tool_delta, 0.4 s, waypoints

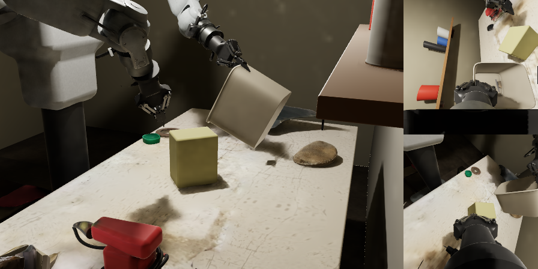R -102 317 993, 17 86 48, 90 -33 28, 0. L 138 210 1187, 58 44 -69, -44 88 19, 8. Camera 505, 0 33 94, 100 0 0

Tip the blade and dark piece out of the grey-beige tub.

R501500501500500500500 L523528483526511516492
